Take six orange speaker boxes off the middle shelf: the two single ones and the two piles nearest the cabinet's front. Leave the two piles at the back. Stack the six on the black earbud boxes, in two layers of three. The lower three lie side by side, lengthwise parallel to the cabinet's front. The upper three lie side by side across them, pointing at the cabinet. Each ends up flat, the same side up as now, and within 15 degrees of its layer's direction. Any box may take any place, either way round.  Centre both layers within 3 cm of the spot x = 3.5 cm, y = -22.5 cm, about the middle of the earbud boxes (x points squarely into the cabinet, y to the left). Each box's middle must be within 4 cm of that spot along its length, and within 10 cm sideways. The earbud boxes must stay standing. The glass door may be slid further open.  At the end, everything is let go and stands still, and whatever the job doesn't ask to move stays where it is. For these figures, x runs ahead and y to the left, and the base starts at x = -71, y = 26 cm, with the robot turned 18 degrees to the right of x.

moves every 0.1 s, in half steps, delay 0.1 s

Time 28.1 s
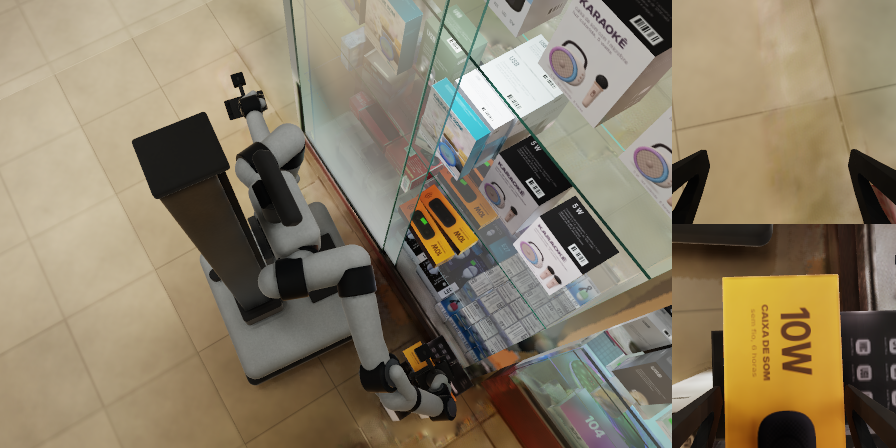C571 R562950294478589541588500547078e522840279 L416942520481582554594500533089e455886420

R497502496
hold
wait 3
R504488502
R505474503
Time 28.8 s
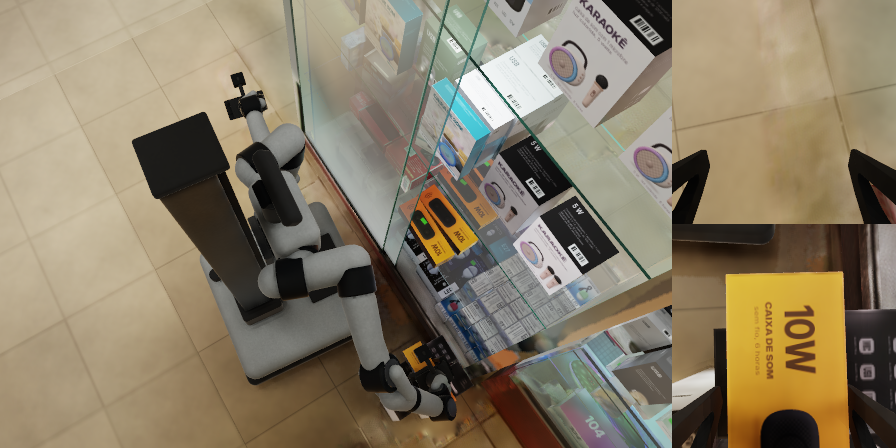C571 R562950294477589540588501548078e522839279 L416942520481582554594500533089e455886420

R505460503
R512452499
R513424510
R509402522499502497500
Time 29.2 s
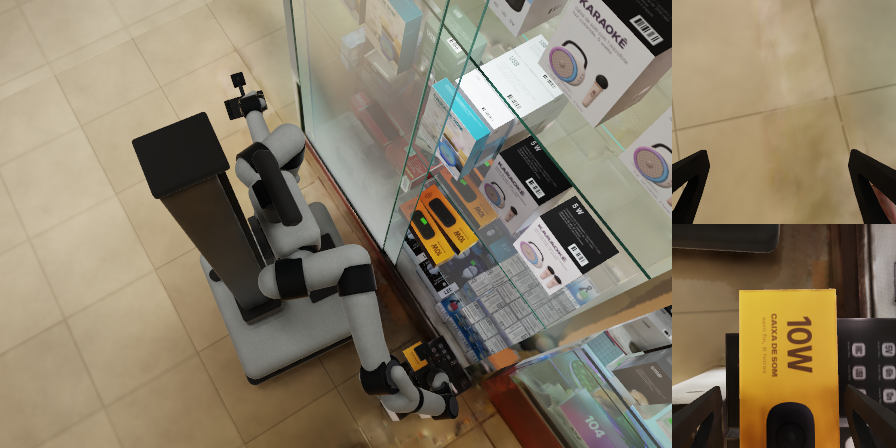C571 R560942295475588540587503549078e521829277 L416942520481582554594500533089e455886420

R513380539498502495489
R519370549495504491489
R514370564497504492494
R512374568496504494500
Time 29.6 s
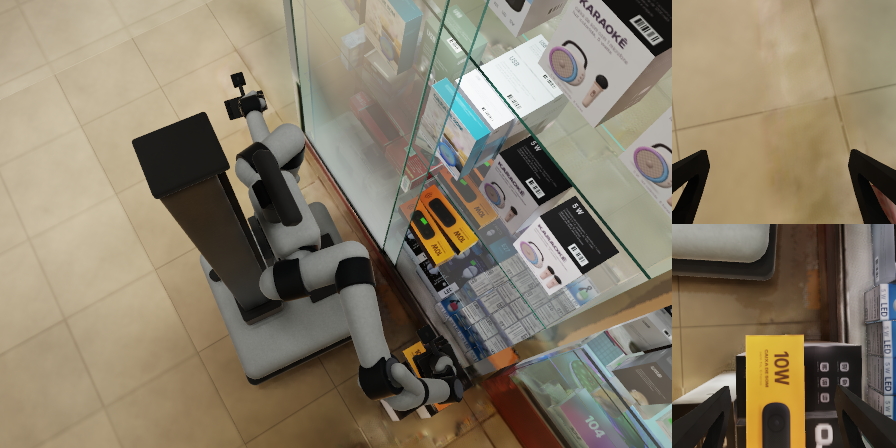C571 R561919306478590538588501548066e518808275 L416942520481582554594500533089e455886420

R510380573495504496500
R507384579
R508390586496500498500
R509394590
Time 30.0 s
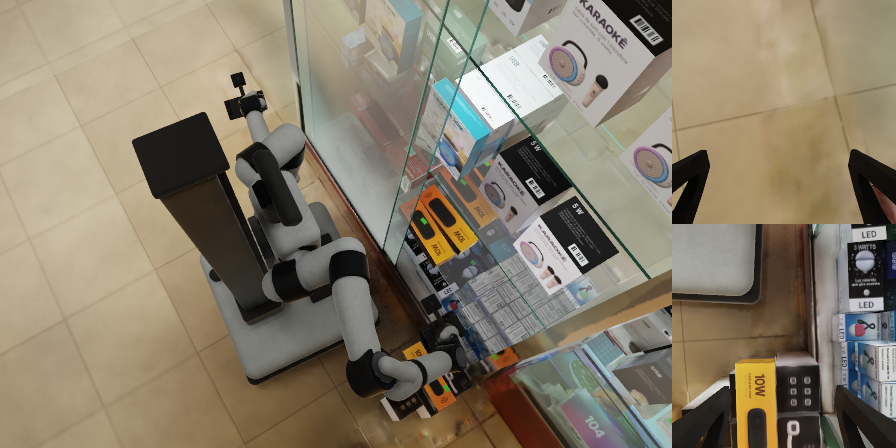C571 R562898321479592534588502547066e513793276 L416942520481582554594500533089e455886420

R516400602497498496500
R520406609498498495500
R519420615499496497500
R514432630501492498500
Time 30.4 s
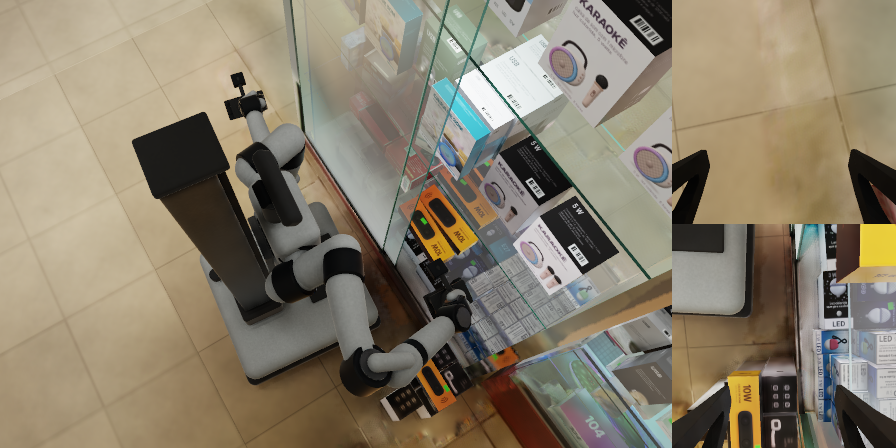C571 R566880340481593530588503548066e513792277 L416942520481582554594500533089e455886420

R515448637501492498500
R513456643501490498500
R509472646499490497500
R506482648500490496500
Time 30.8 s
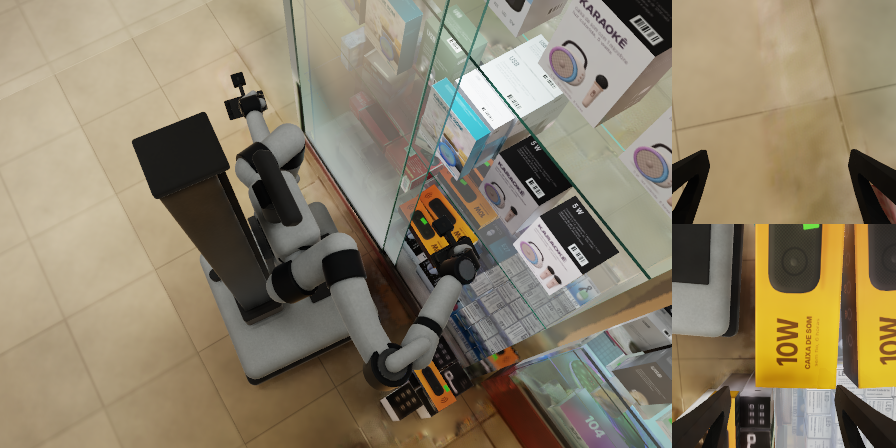C571 R569872366481594527586503551066e526804283 L416942520481582554594500533089e455886420

R499496648502492496500e581574591
R497504642500494496500e568554605
R491508613499494497500
R495504590502494496500
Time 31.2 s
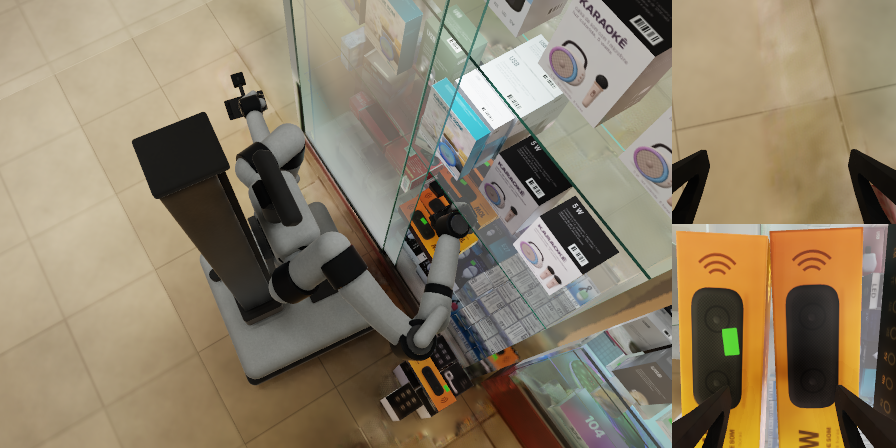C571 R569874393482595526583501555066e539818297 L416942520481582554594500533089e455886420

R496514551
R495520529
R496510514
R501506503
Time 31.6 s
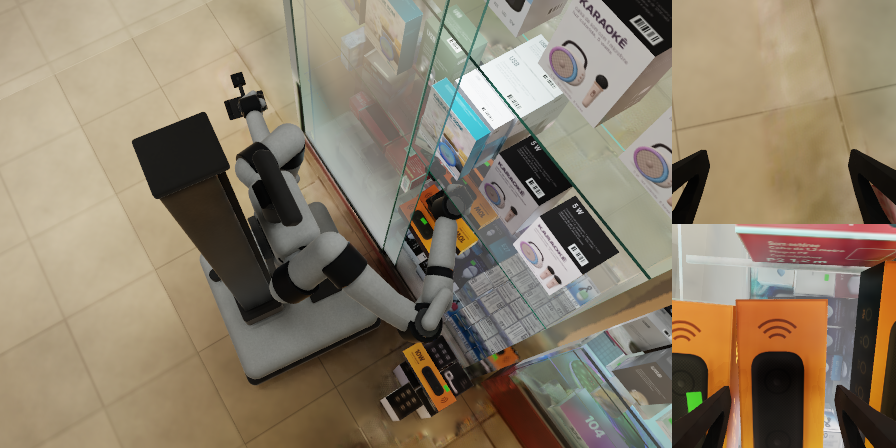C571 R569876399482595525583501556066e543822305 L416942520481582554594500533089e455886420

hold
hold
R500508500499500497500
R500514500
R499512502499502497500
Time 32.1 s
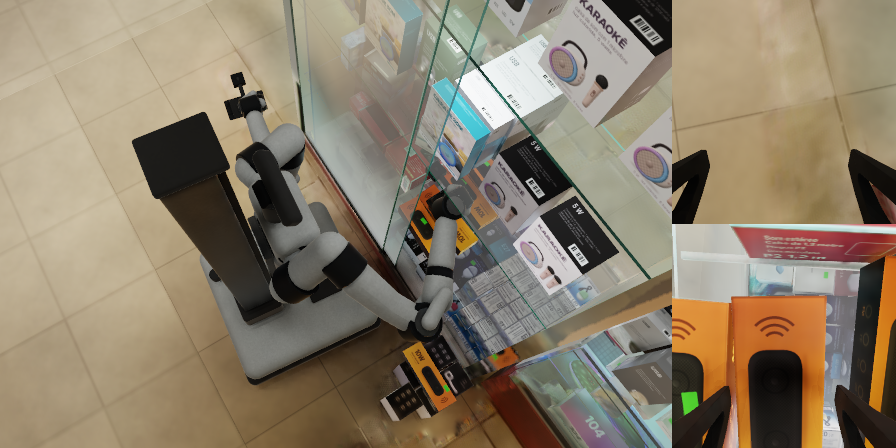C571 R569877399483595525583500556066e543822305 L416942520481582554594500533089e455886420

R499514502
R497518501
R497520501
R498522499
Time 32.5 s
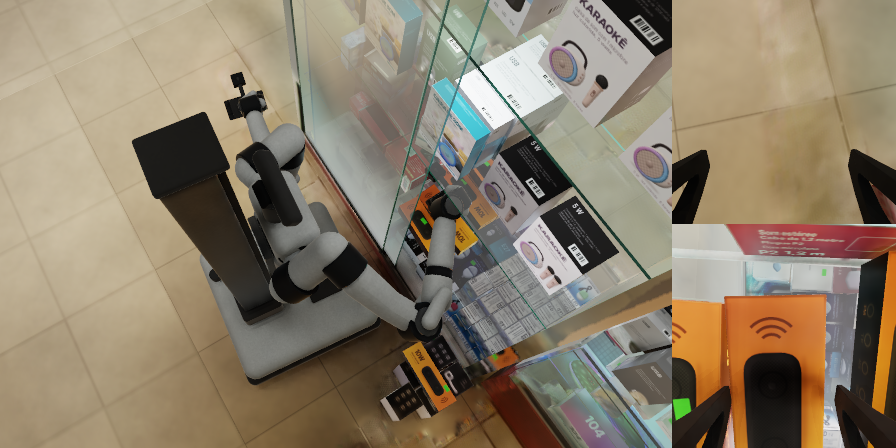C571 R570879399484596525584500555066e543823306 L416942520481582554594500533089e455886420

R498516499
R497516501
R499520502
R501524503
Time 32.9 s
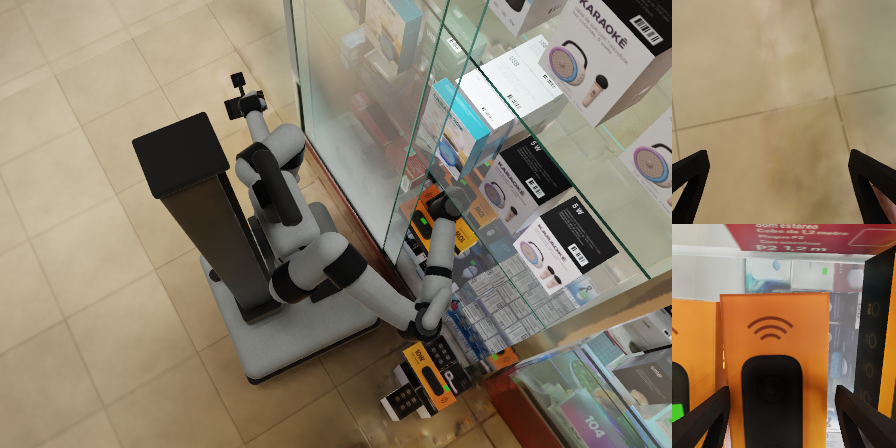C571 R570881399484596525584500555067e543824306 L416942520481582554594500533089e455886420

R503522504
R503518504
R503516504
R499512502
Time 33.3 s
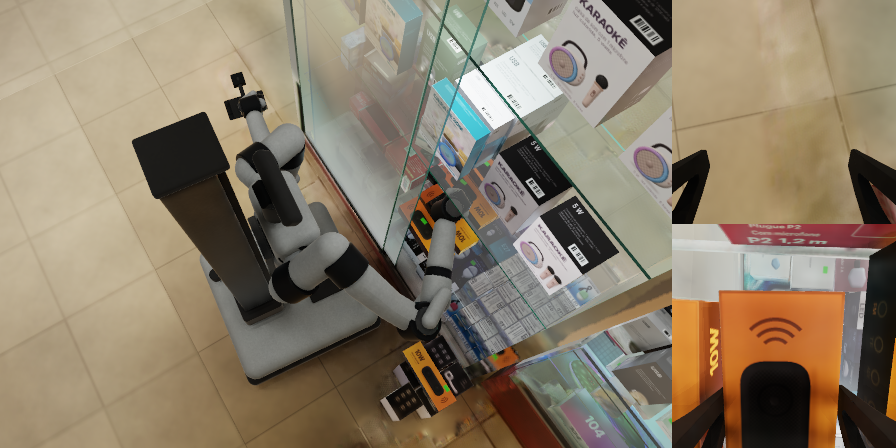C571 R571884399484596525584500555067e543825307 L416942520481582554594500533089e455886420

R499508502
R499506502500500500460
R497504501500500500460
R497504501500500500460
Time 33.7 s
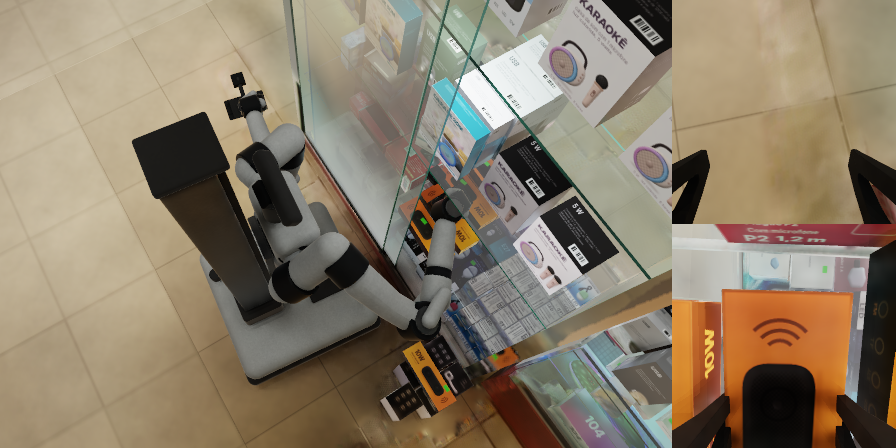C571 R571885400484596525584500555057e543826307 L416942520481582554594500533089e455886420

R497504501500500500460
R497504501500500500460
R497504501
R497504501
R497504501
R497504501
R497504501
R499490497
R501476494502498501490
R512460479505498504490
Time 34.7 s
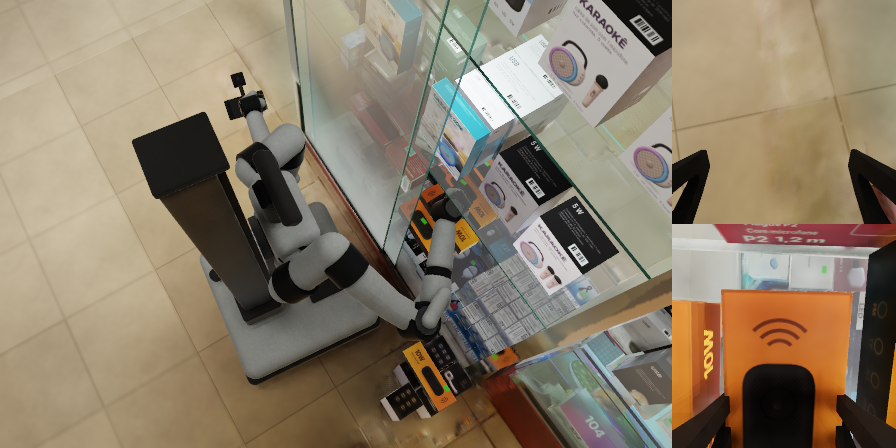C571 R571884399484596525584500555057e542825305 L416942520481582554594500533089e455886420

R523444469507496503490
R548428441510496502490
R551426416513494506490
R549444386511496505490
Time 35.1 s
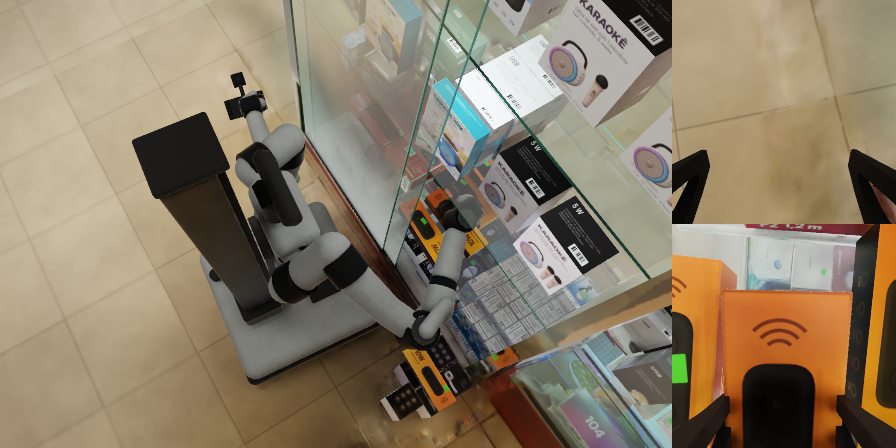C571 R577873390479593531581498559057e539819297 L416942520481582554594500533089e455886420

R539466370505498503490
R513492360
R499494360497504501490
R483494362496508498490
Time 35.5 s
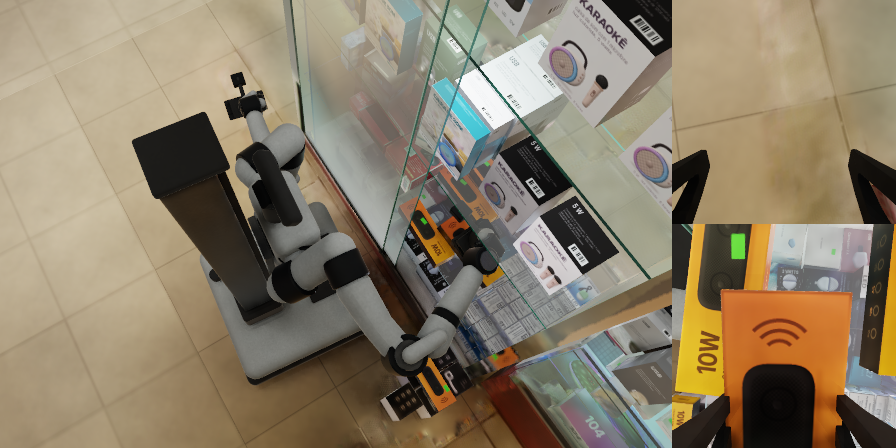C571 R580870364477592533580499560057e528808284 L416942520481582554594500533089e455886420

R473494366495510496490
R459506370493512497490
R451520373492514498490
R447536382492514498490
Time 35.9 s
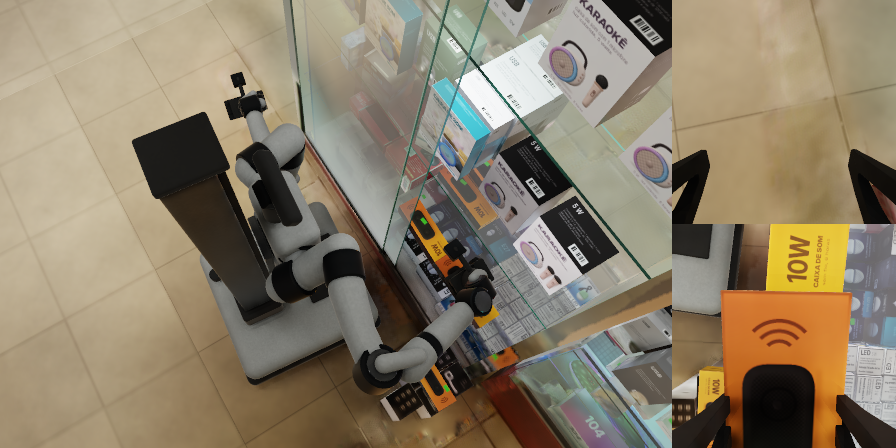C571 R573873338481593531584499554057e514791277 L416942520481582554594500533089e455886420

R449544388493514497490
R453564398494510495490
R458578405494508495490
R469594419495506496490
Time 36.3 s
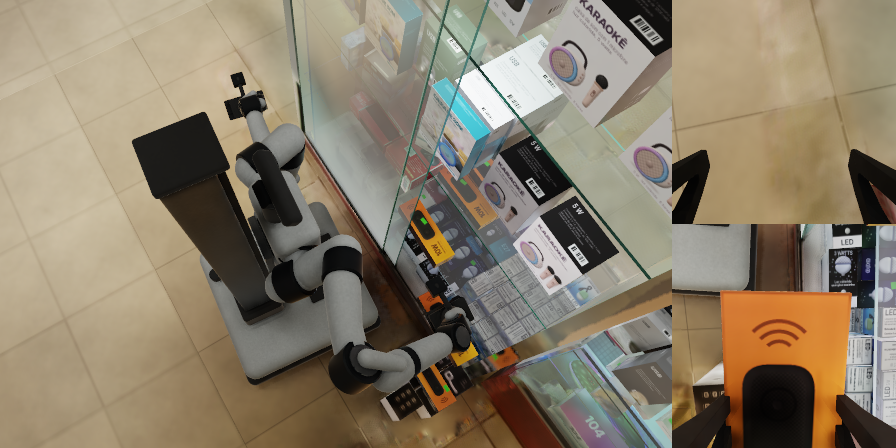C571 R562886318486595529588499547056e506784277 L416942520481582554594500533089e455886420

R479604428495504497490
R496614443496498498490
R505620461
R530622483502492501490
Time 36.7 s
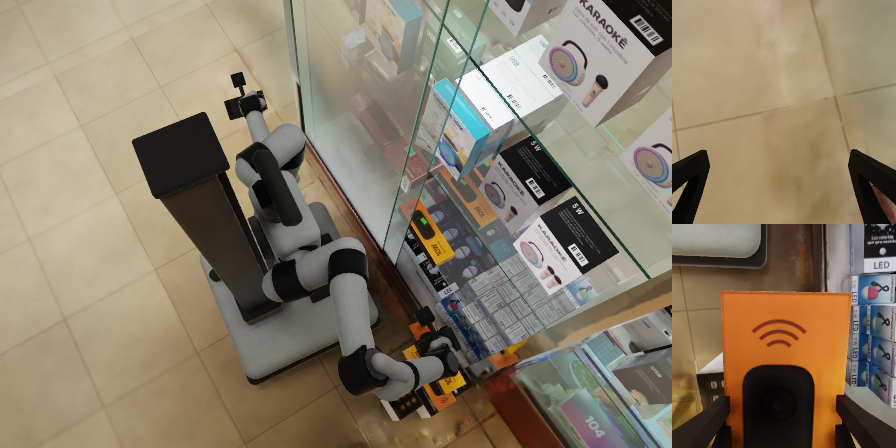C571 R560909304487596526589499546056e512794276 L416942520481582554594500533089e455886420

R553618496500488500490
R573610514502486501490
R572606520503486504490
R550596521503490504490
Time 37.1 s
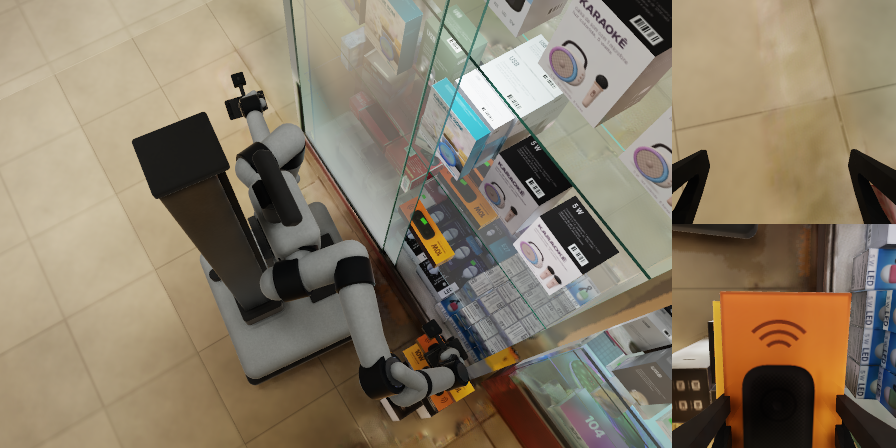C571 R573931302485596523584500554056e521817277 L416942520481582554594500533089e455886420

R527584522503494504490
R508570517
R510556507
R509538504
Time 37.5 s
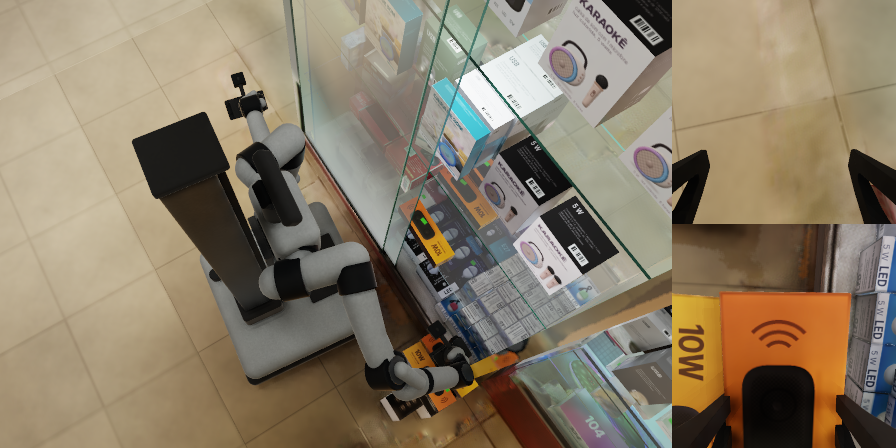C571 R575948305482595524583501556056e525836281 L416942520481582554594500533089e455886420

R511524505
R510510502
R510504502
R507502499
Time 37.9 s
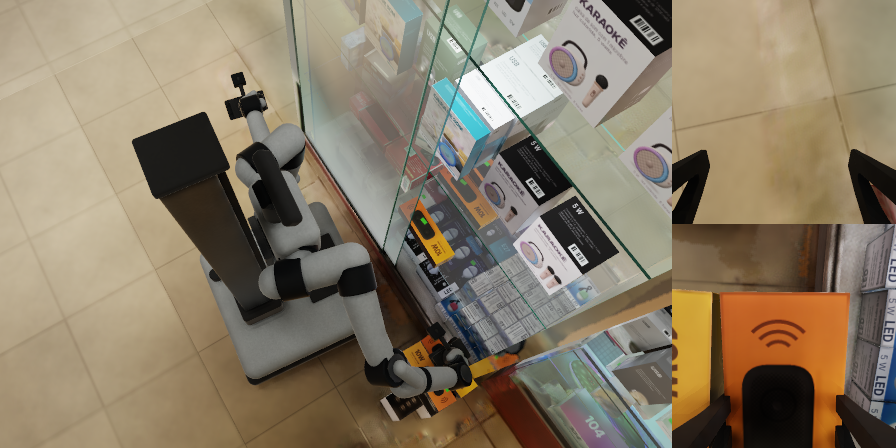C571 R576951305483595524583501556056e525841283 L416942520481582554594500533089e455886420

R505504498e495512497
R503502499e493510497
R498504499
R498502499500500500516
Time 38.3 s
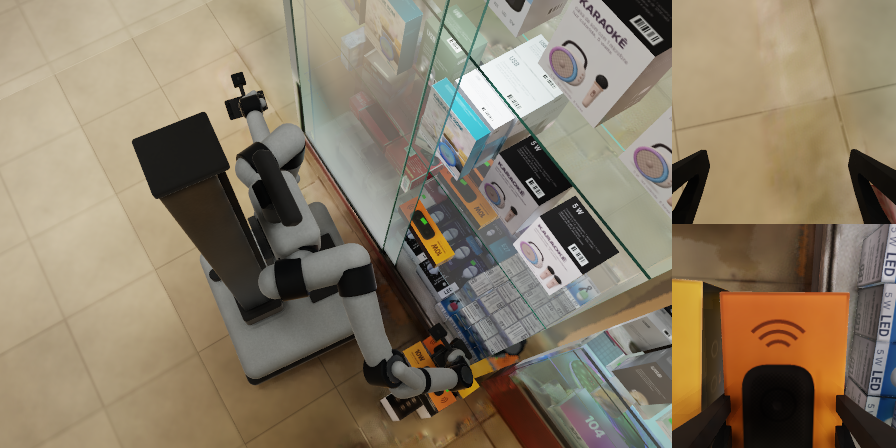C571 R577951304483596524583500556056e524842283 L416942520481582554594500533089e455886420

R496502500499500502516
R496502498499500502514
hold
hold
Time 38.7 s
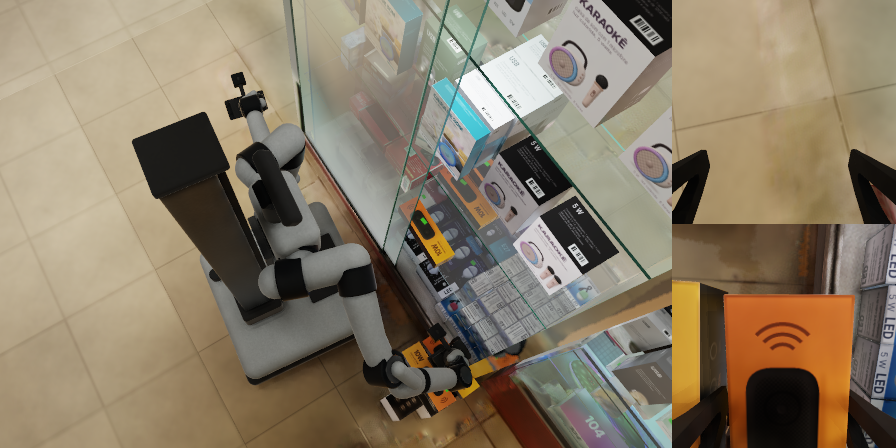C571 R577952304483595524583501556070e524842282 L416942520481582554594500533089e455886420

hold
R504484502
R505472503
R507458503
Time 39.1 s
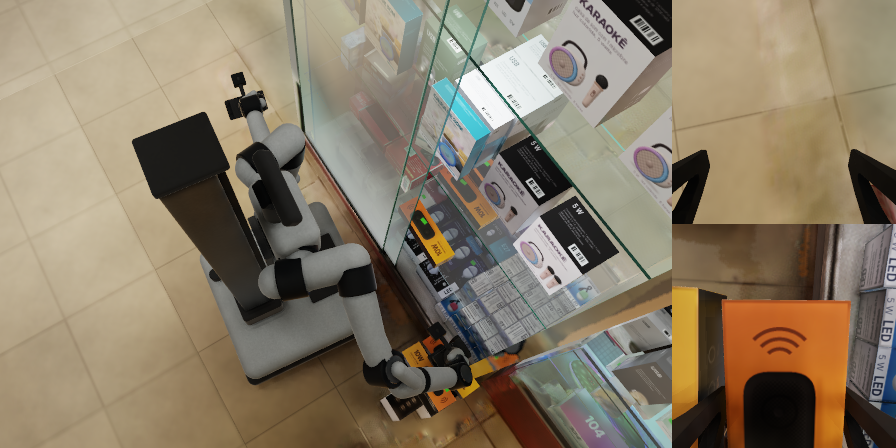C571 R576950306482595525582500557070e524840282 L416942520481582554594500533089e455886420

R506452496
R501440498
R493434497502504496500
R464420488503508493500
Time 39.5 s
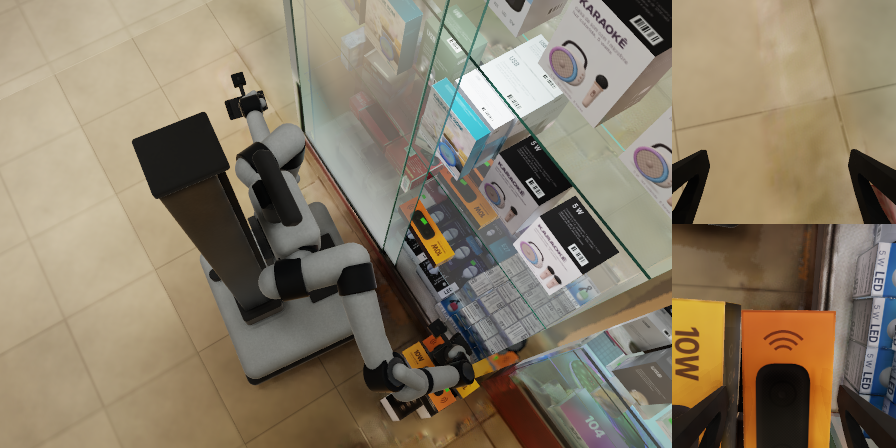C571 R574941306482595525583501556070e523829278 L416942520481582554594500533089e455886420

R440406483504510491500
R432390486503512493506
R445378494503512493506
R476368522506508496500
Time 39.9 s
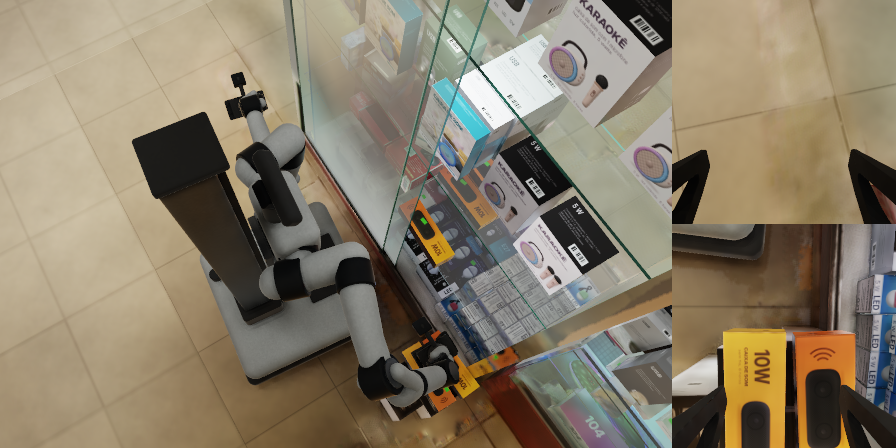C571 R559922306486594530586496551075e518806275 L416942520481582554594500533089e455886420

R497366539506506501500
R519370558508504506500
R524378571511502510500
R537390581511502510500
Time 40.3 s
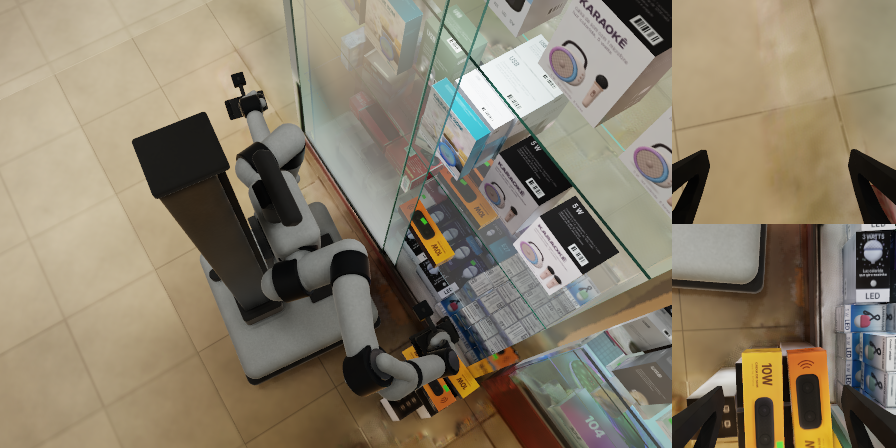C571 R560898316482592536588499548075e512790276 L416942520481582554594500533089e455886420

R542394595512500508500
R544408604512500508500
R537420619513500510500
R528436630515500511500
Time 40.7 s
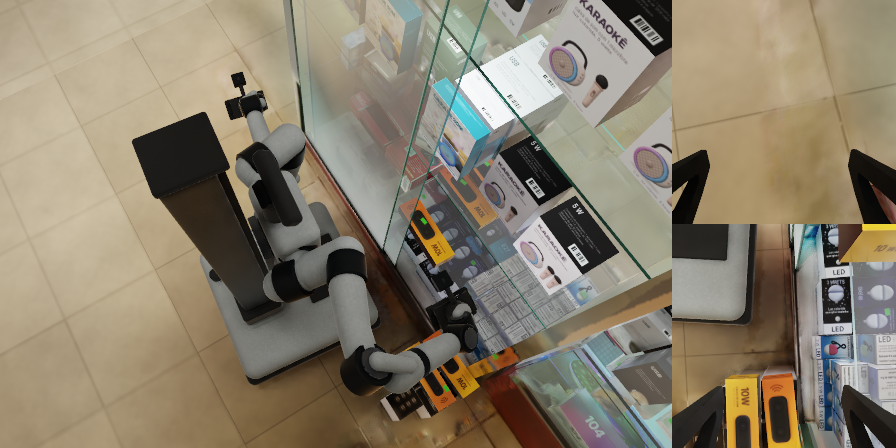C571 R568880335476588541588502547075e513790277 L416942520481582554594500533089e455886420

R518446636514500509500
R497464640511500505500
R479474645510498502500
R460484638505496498500
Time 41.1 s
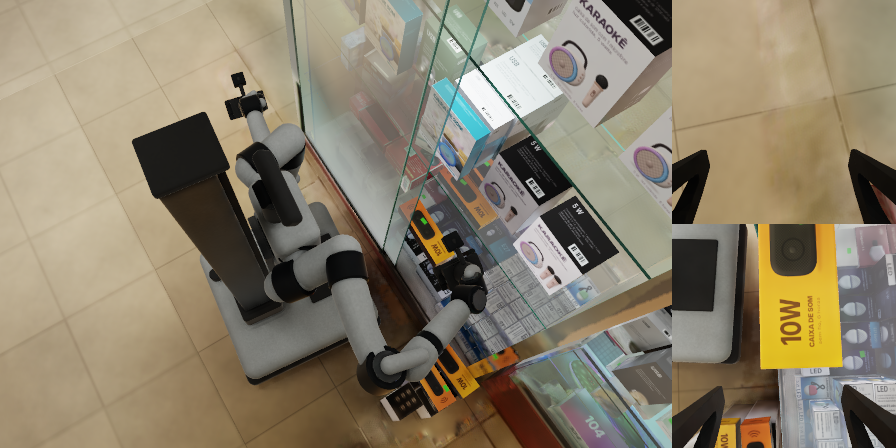C571 R568874361471584546588505546075e521801278 L416942520481582554594500533089e455886420

R454490631503498495500
R457494601501498494500
R463502575501498494500
R476508546
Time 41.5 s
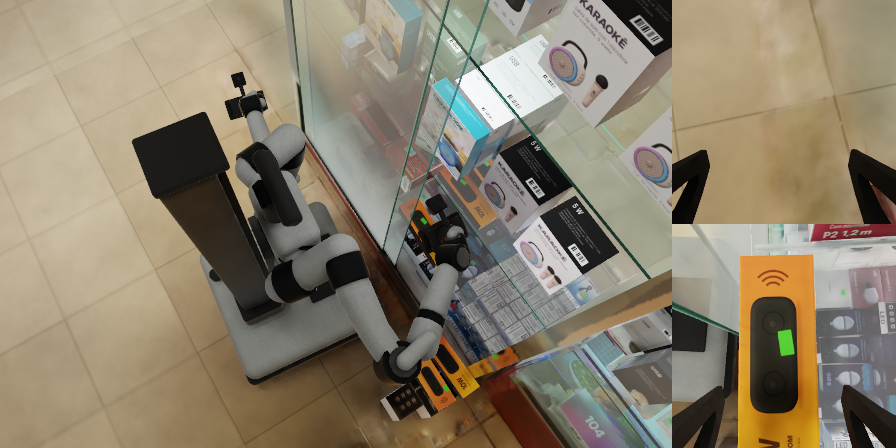C571 R560874382473585546588502548075e529812283 L416942520481582554594500533089e455886420

R486510529
R496504514
R497500505
hold
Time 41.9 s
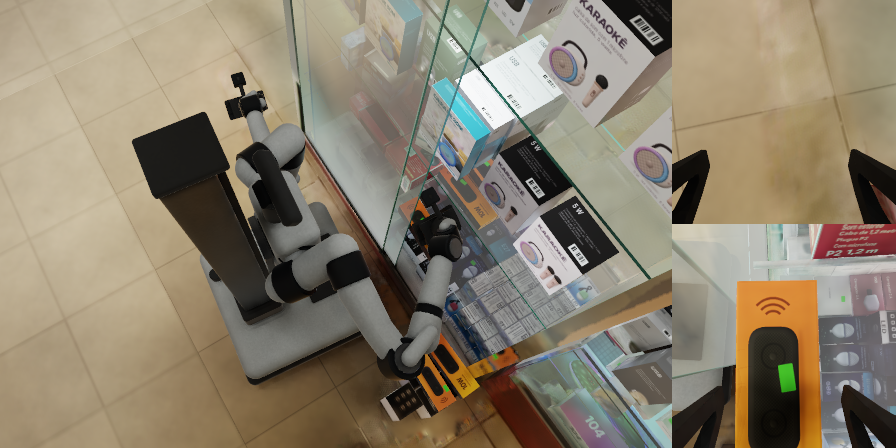C571 R558875385474585546588501548075e531815284 L416942520481582554594500533089e455886420

hold
R500506500
R498510499499498497500
R496510498
R498512499
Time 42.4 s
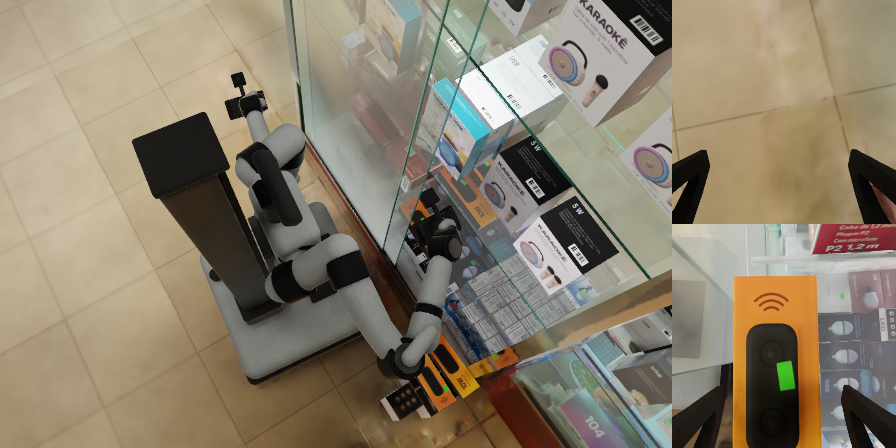C571 R558876385475586545588500548075e531815285 L416942520481582554594500533089e455886420

R497516501e498490504
R497520501e500490504
R503512499
R509496504
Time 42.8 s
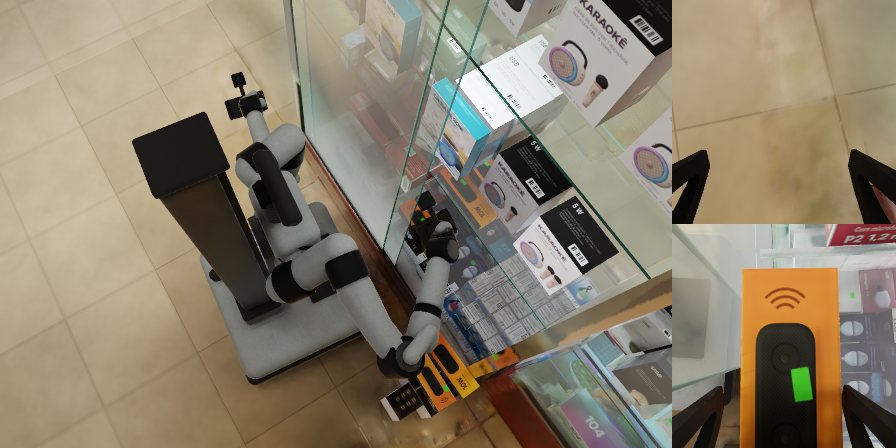C571 R557880384474585545588501548075e531815285 L416942520481582554594500533089e455886420

R506504501
R506510501
R504516500
R500518500e502494505
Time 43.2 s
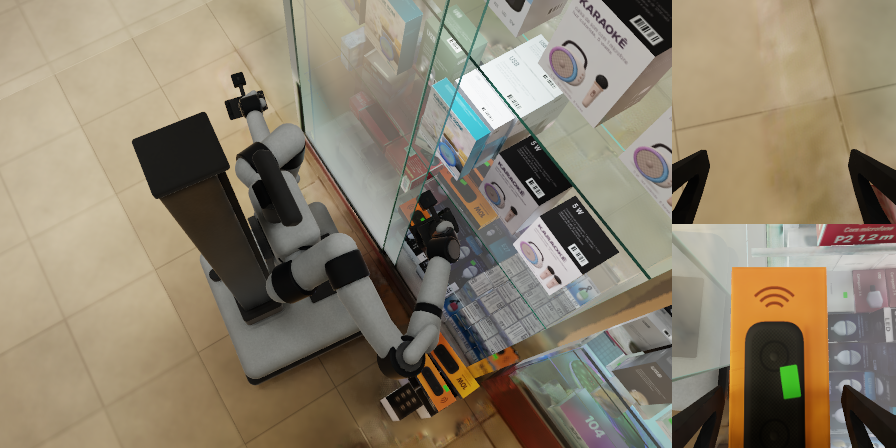C571 R558881385475586545587500548075e531815285 L416942520481582554594500533089e455886420

R498518499e502492505
R504502502501500498490
R508490506502500496490
R505494504501500498460
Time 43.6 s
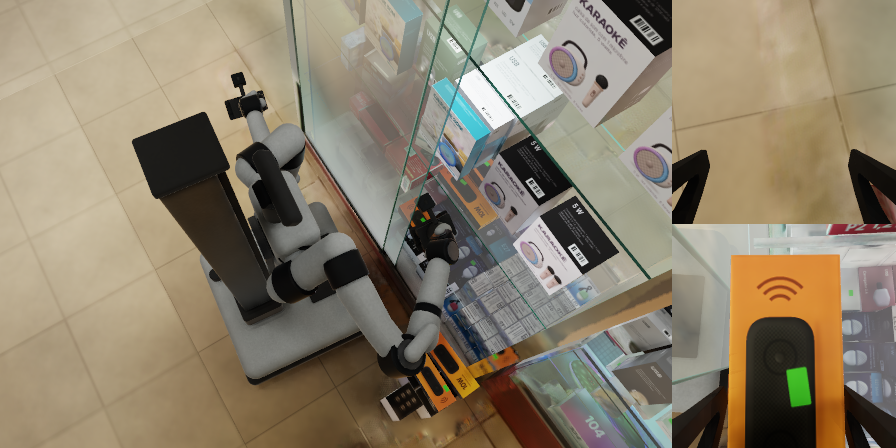C571 R557884384474586545587501548065e531814286 L416942520481582554594500533089e455886420

R504496502503500499460
R504496502503500499460
R504496502501500498460
R504498502500500500460
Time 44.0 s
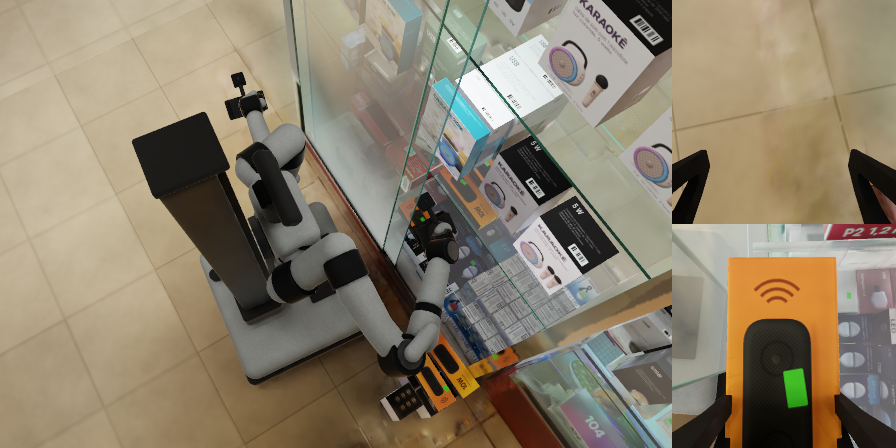C571 R557884385474585545587500549054e531814286 L416942520481582554594500533089e455886420

R503498499
R503496499
R502496501
hold
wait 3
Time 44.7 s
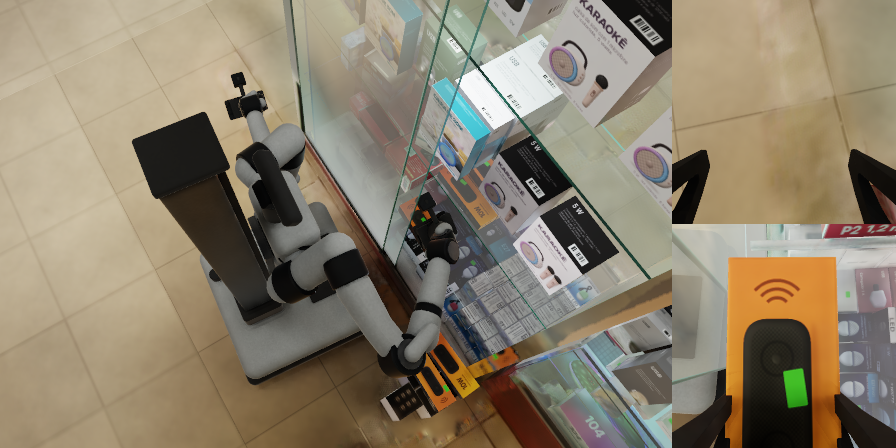C571 R558883385475586545587500549054e531814286 L416942520481582554594500533089e455886420

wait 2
R502490496
R505478494
R517474477
R527476462
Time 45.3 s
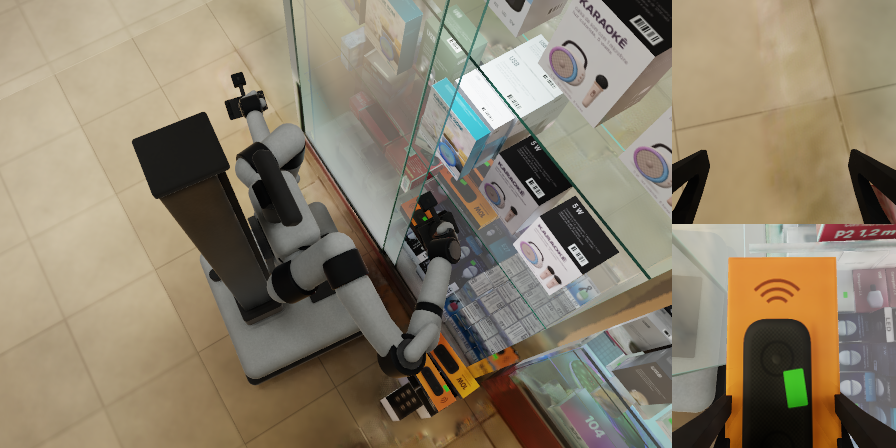C571 R559880384475585546587499549055e530811285 L416942520481582554594500533089e455886420

R543480427500502500490
R559484402
R559490375
R541498365
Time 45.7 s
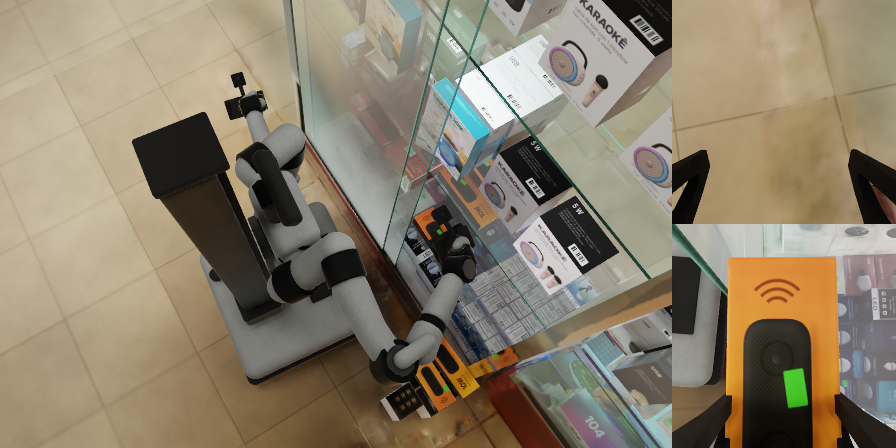C571 R570875367477585546587497549055e523803280 L416942520481582554594500533089e455886420

R510508357
R494512353498500504490
R470526356
R458540359497500505490
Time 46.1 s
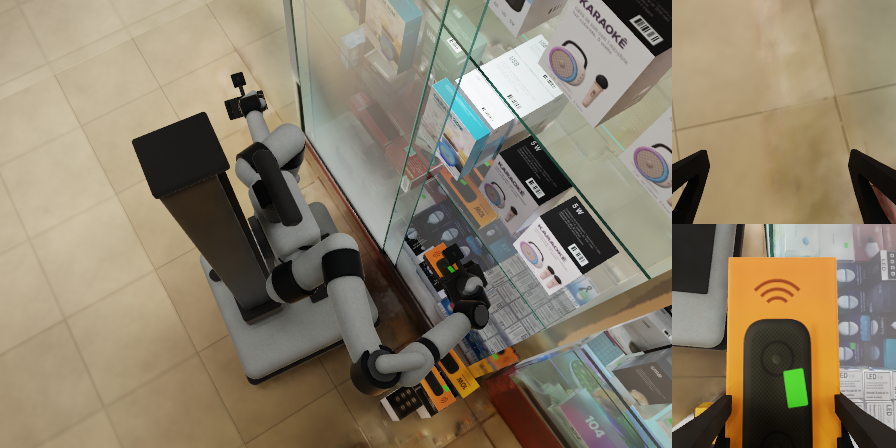C571 R571875340476586546586497551055e514793277 L416942520481582554594500533089e455886420

R449558368
R453568374
R450584381
R449592388
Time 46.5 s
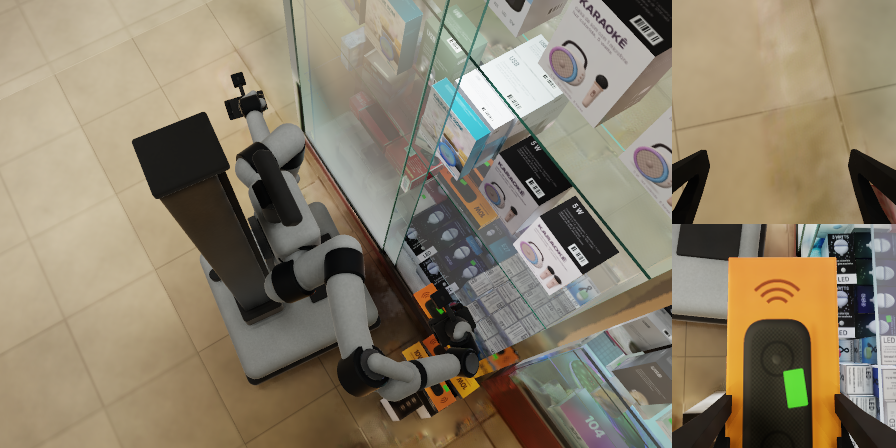C571 R563886315475585546586497551055e510790276 L416942520481582554594500533089e455886420

R449602397497500505490
R450606404
R451614415
R450620419502500505490
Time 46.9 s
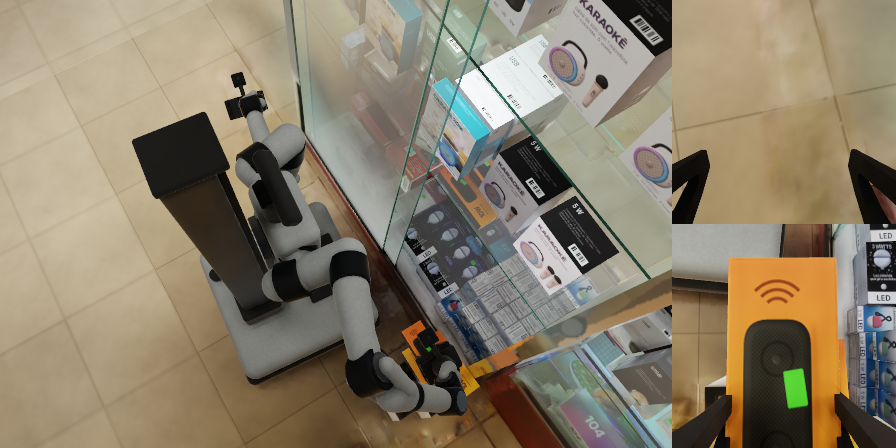C571 R556905295476586544586498551055e515799275 L416942520481582554594500533089e455886420

R452626424502500505490
R460628435
R468626454
R466626469
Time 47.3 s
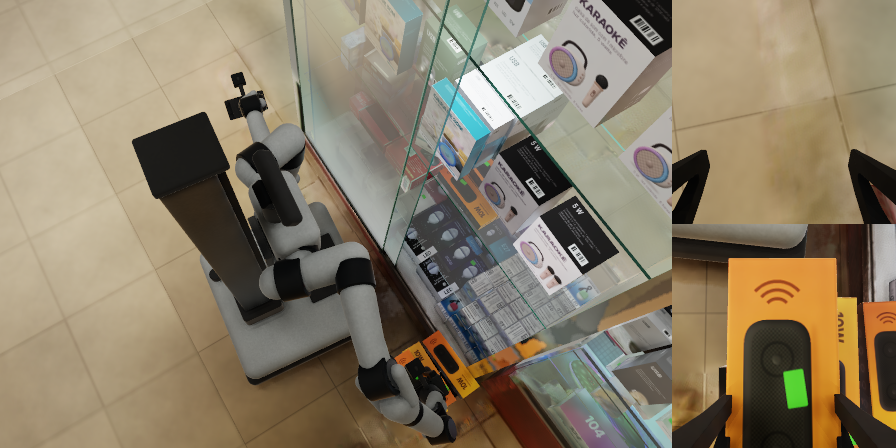C571 R551928279475587544586499552055e520820276 L416942520481582554594500533089e455886420

R471610491502500505490
R477594502
R478564510502500505490
R480542504
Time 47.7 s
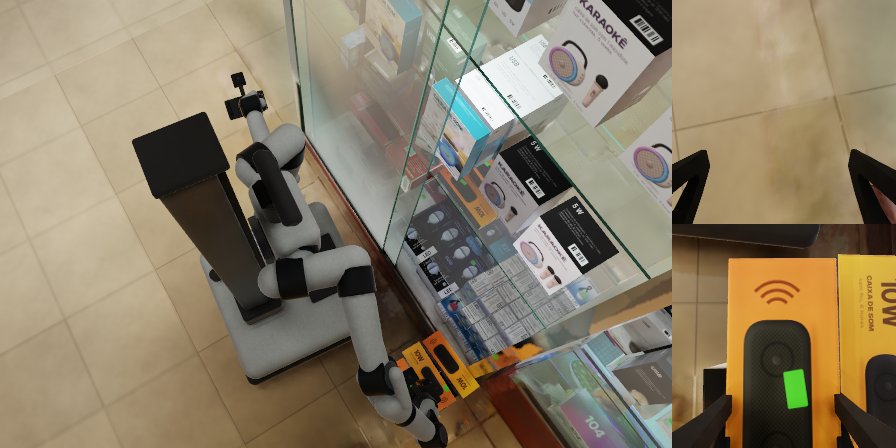C571 R550946280475586545586498551055e520839278 L416942520481582554594500533089e455886420

R482524496
R486514496
R484510497
R484510497
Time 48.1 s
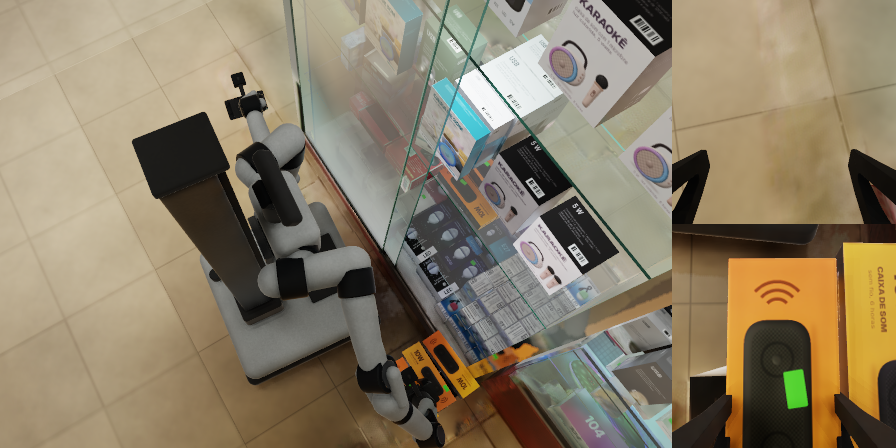C571 R550949280475586545586498551055e520843279 L416942520481582554594500533089e455886420

R485508495
R486506498
R486506496500498504515
R486506496500498504515
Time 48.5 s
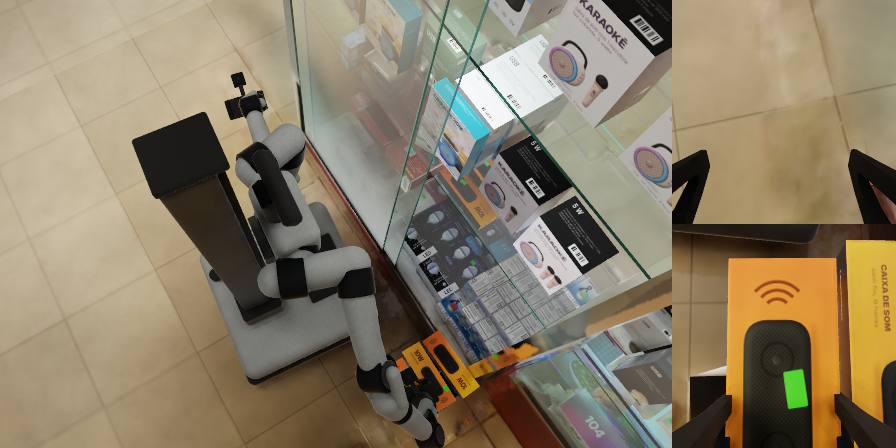C571 R550949279474586545586499551055e520844279 L416942520481582554594500533089e455886420

R486504496499500502514
R485506500
R488506501
R495502496
